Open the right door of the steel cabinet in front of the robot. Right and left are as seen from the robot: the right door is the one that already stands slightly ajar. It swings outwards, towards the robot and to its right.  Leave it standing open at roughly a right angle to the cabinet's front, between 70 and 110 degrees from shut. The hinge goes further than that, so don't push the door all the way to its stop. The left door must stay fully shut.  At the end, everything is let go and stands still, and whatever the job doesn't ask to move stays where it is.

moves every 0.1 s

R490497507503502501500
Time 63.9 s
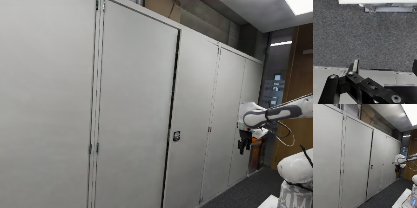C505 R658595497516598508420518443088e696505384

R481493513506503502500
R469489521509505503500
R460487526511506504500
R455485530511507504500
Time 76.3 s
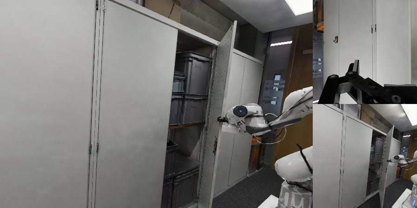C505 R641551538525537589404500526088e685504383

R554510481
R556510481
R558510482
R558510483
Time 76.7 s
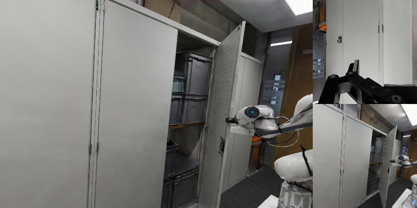C505 R656551535524537589403500526088e689509375

R556510484
R553510485
R551510487
R549510488
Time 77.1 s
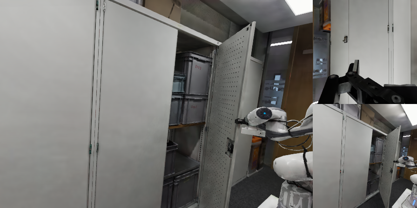C505 R673551534525537589404501527088e690513369

R547510490
R547510491
R546510493
R545509494
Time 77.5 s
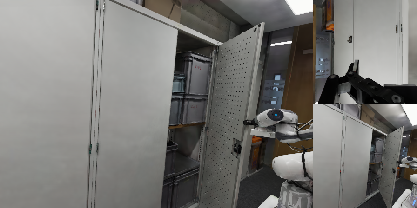C505 R688552533526537589404501527088e691515367

R544507497
R544505500
R544505503500497501500
R543505507499497501500
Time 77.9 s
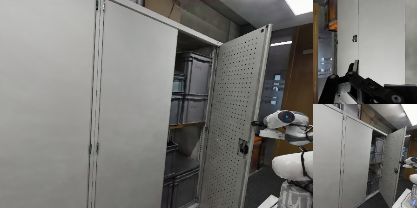C505 R703552533526536589404501528088e694515368

R543505510499497502500e512487521
R541505512499497502500
R539505514499496502500
R538505516499496502500
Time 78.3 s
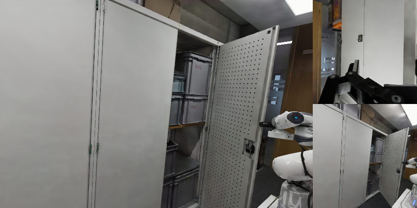C505 R719553535527536589404502528088e699514372

R536504518499496503500
R535504519499496503500
R535503521499496503500
R535503521499496503500
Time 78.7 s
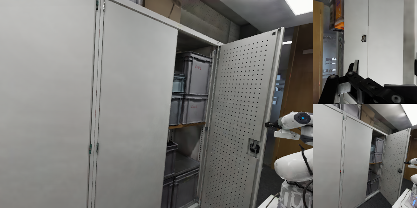C505 R733553540527537589404502529088e707512379

R535502522499496502500e527496530
R535502523500496502500e527498531
R529502520500496502500
R527501521500495502500
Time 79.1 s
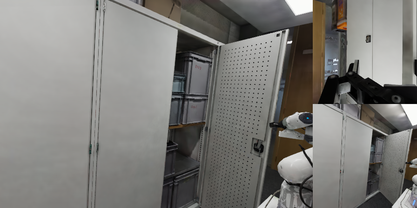C505 R746554546527537589404501529088e715512386

R525500520500495502500
R519499517500495501500e513497525
R515499516500495501500
R510499514500495502500
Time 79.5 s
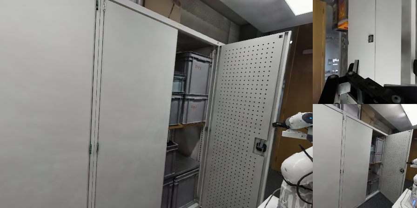C505 R755554551527537589404502529088e720512393

R508499512500496502500
R504499509500496503500
R501499507500496503500
R499499506500496503500e502498510
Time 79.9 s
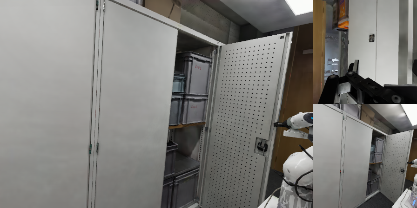C505 R760554553527537589404503528088e722512397

R499500506500496503500e502498509
R498500505500496503500
R496500504501496504500
R496499504501497504500
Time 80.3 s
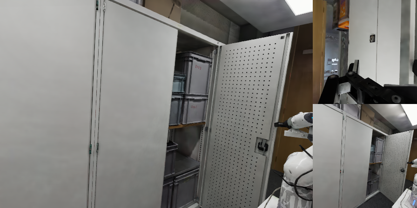C505 R762554555527537589404503528088e723512399

R496499504501497504500
R494499503501497504500
R492500502501497504500
R491500501500497504500
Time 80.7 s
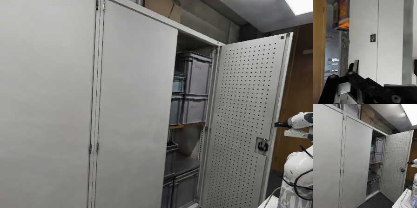C505 R763554556527537589404503528088e724512400

R491500500500497504500e496496504
R491500499500497504500
R491500499501497504500
R492501499500497503500
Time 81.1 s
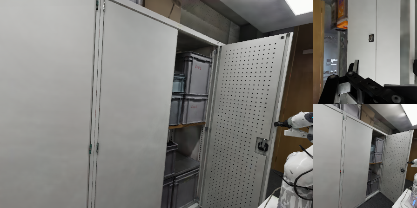C505 R762553556525537589404501527088e724512400

R494502499500498502500e497497502
R496502499
R498501499
hold
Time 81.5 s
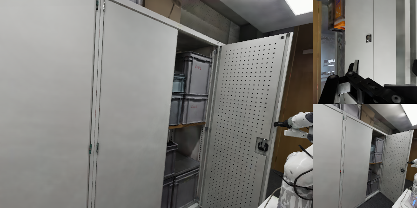C505 R761554556523538590403501525088e723511401

hold
hold
hold
hold
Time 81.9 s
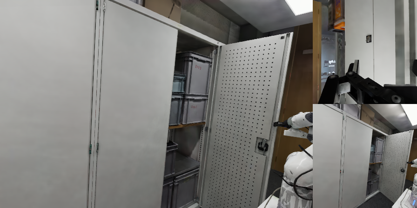C505 R761554556523538590403500525088e723511401

hold
R497496493
R493493487
R488489477
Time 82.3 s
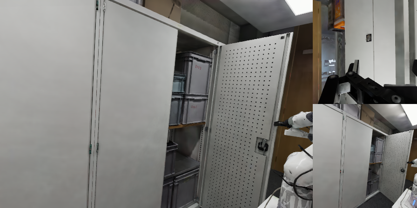C505 R760552554523537590403499525088e721510400

R486490471
R486493470
R488497475
R489498480
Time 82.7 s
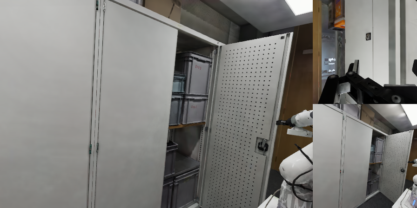C505 R758549547523537590403500525088e713507395

R490497484
R491496487
R493496488
R494495490
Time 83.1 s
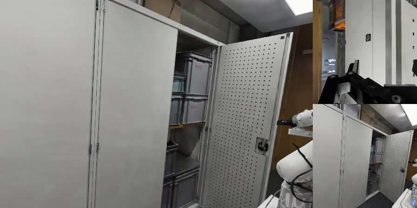C505 R756548543523538590403501525088e708505394

R494495490
R494494490
R494494491
R495495494
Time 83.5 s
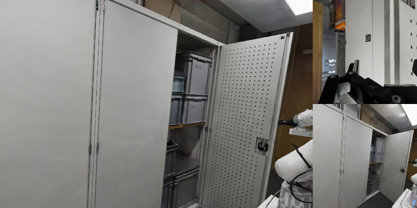C505 R755547540523538589403500525088e705504394

R495495497
R495496499
R495495499
R496495499
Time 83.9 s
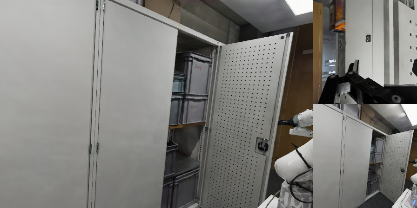C505 R755548540523539589403500525088e704503394

R497495499
R497495499
R498497499
R499498499
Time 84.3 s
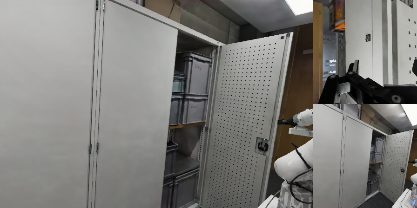C505 R754547540523538589403499525088e703503394

R500498499
R500498499
R501498499
hold
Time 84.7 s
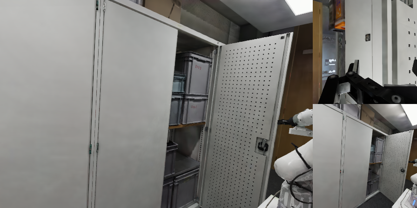C505 R754546540523538590403500525088e703503393

hold
hold
hold
hold
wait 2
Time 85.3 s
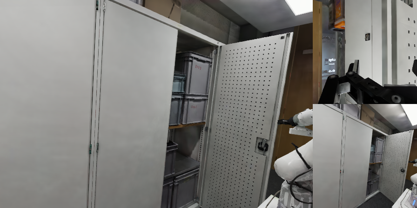C505 R754546539523538590403500525088e703504393

hold
hold
hold
hold
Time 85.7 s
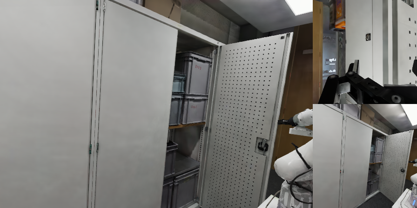C505 R754546539524538590403500525088e703504393

hold
hold
hold
hold
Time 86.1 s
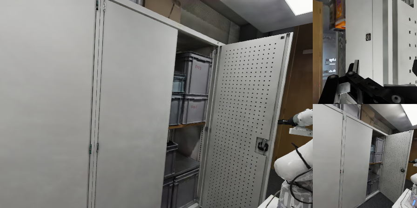C505 R754546539524538590403500525088e703504393

hold
hold
hold
hold
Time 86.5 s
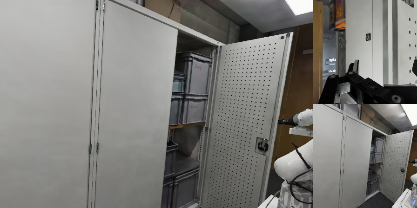C505 R754546539524538590403500525088e703504393

hold
hold
